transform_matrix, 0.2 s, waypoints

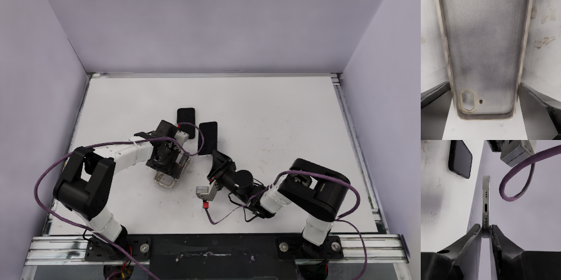R 286 -7 114, 70 69 -19, 8 19 98, 8. L 267 162 24, 23 -15 -96, -44 -90 3, 75. Camera -165 3 966, 52 1 -86, -1 -100 -1
right matrix: -0.707 0.080 0.703 0.286 0.703 0.187 0.686 -0.007 -0.077 0.979 -0.189 0.114; gripper: 0.008
left matrix: 0.868 -0.440 0.232 0.267 -0.414 -0.897 -0.151 0.162 0.274 0.035 -0.961 0.024; gripper: 0.075

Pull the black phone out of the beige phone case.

right matrix: -0.706 0.085 0.704 0.286 0.704 0.192 0.683 -0.007 -0.077 0.978 -0.195 0.114; gripper: 0.000
left matrix: 0.861 -0.430 0.271 0.282 -0.404 -0.903 -0.147 0.159 0.308 0.017 -0.951 0.023; gripper: 0.036
